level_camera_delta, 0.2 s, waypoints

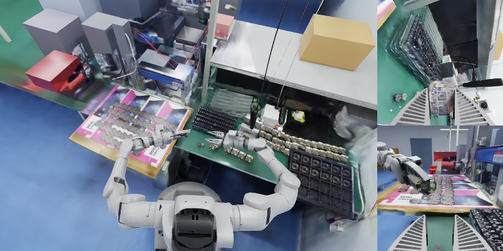R 157 1177 717, -89 27 36, 37 -1 93, 48. L 10 1155 728, 90 23 38, 29 -95 -11, 44. Camera 1332, 2 82 57, 100 -2 0

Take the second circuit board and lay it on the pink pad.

R522513501494501481481 L463498502508502522489
